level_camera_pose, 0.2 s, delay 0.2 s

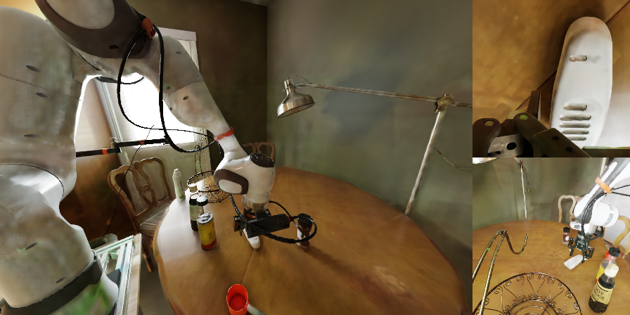R 32 436 438, -9 96 26, -97 -2 -26, 80. Camera 466, -2 27 96, 100 6 0
R508609360491596526403498474080

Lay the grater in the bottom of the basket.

R509612360494597524403500475079
